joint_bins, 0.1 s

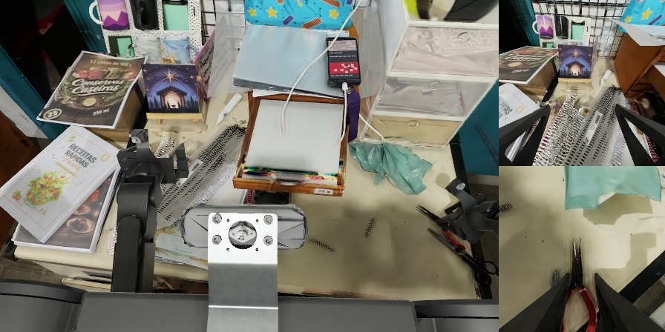R joints -7 60 25 -67 -35 46 20, 347 -461 21, 37 34 -86, 70 -71 2, 38. L joints -2 -5 2 112 6 1 -42, 446 230 185, 93 0 -36, 1 -100 3, 99. Camera -4 -17 841, 52 5 -85, 3 -100 -4

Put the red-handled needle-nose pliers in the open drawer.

128 128 128 128 127 128 128 96 128 128 128 128 128 128 128 253
